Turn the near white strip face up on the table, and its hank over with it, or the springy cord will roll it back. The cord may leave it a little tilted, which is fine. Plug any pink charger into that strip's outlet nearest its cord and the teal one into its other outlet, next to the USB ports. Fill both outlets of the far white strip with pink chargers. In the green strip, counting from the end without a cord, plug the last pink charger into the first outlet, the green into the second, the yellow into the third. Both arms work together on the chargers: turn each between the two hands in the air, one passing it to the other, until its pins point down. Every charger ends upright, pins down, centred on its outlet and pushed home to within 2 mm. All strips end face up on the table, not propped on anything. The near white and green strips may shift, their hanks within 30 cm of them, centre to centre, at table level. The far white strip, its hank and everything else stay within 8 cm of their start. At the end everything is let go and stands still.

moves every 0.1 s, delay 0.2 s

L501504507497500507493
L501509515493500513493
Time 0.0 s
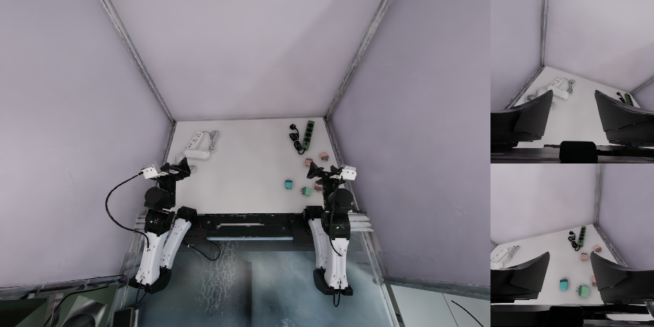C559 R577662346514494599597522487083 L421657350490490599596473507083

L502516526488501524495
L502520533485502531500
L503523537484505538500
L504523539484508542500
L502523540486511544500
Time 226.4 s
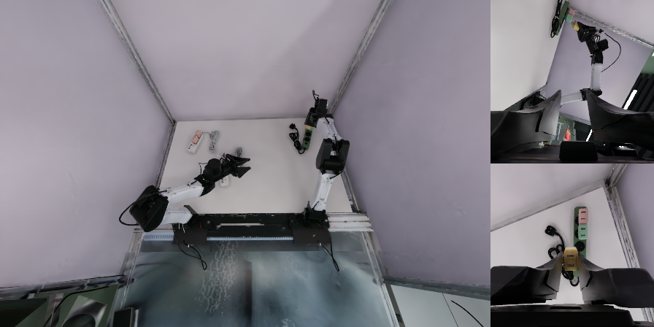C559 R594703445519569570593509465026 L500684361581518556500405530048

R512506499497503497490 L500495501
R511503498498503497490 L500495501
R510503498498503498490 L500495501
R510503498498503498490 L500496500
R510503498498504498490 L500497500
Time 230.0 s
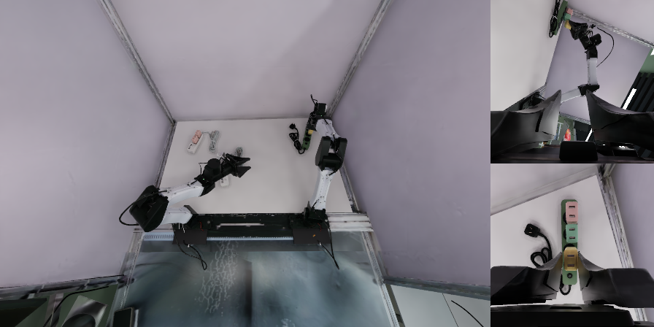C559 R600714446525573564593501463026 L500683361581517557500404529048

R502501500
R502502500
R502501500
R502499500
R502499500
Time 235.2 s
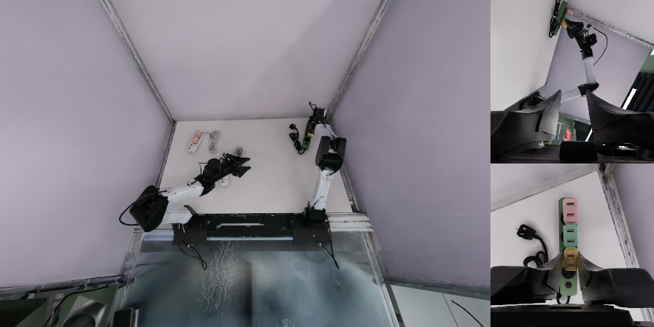C559 R601721446526570567593502462026 L500683361581517557500404529048

R492565462480499504490
R491567461479500504490
R491569460479500504490
R491571459478500504490
R491572458477499504490
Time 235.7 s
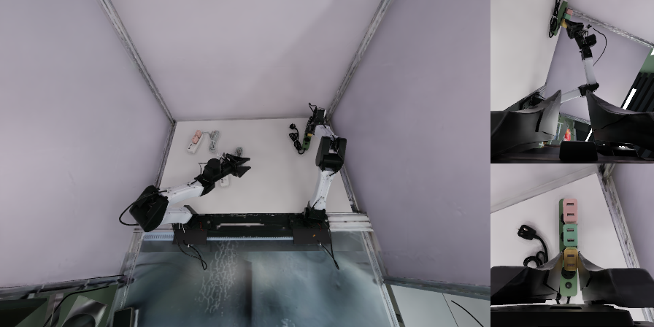C559 R601721446526568568593502462026 L500683361581517557500404529048

R490574457476499505490
R490575456476499505490
R490577454475500505490
R489579453475500505490
R489580452474499505490
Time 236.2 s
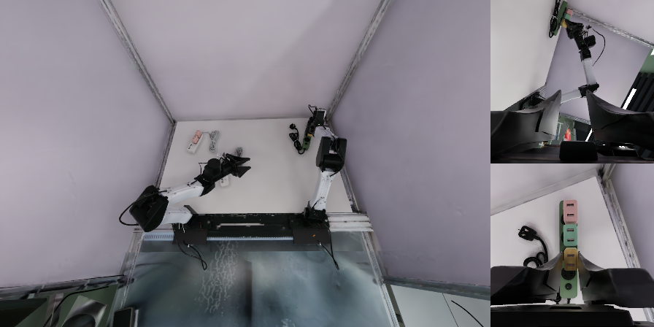C559 R601721446527565571593503462026 L500683361581517557500404529048

R489581451473499505490
R489581451473499505490
R488583449472499506490
R500500500500500500490
hold
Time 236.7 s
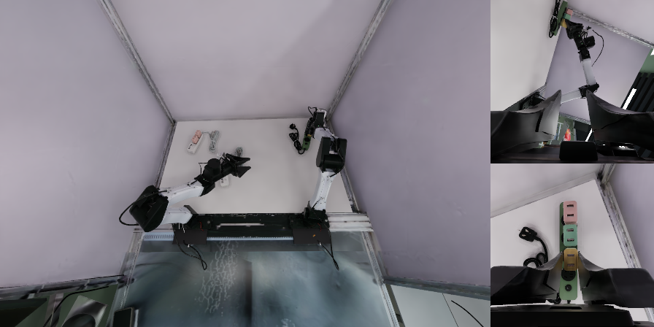C559 R601721446527563573593504462026 L500683361581517557500404529048

R499504497
R499506496497500501490
R499503496497500501490
R499499496497500501490
R499494496497500501534
R499489496497500500534
R499478496497500500529
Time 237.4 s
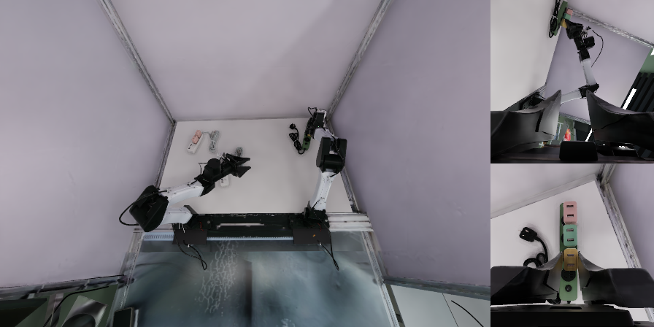C559 R601721446527562573593504462027 L500683361581517557500404529048

R499462500
R500444503503500500500
R499431503505500499500
R497422492506500499500
R495416482506500499500
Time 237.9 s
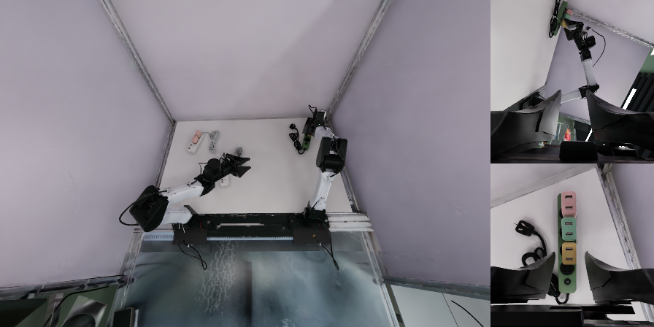C559 R601720443526569568593502462059 L500683361581517557500404529048

R495432483505500499500
R492438470505500499500
R490446459503500499500
R490458459
R491463469
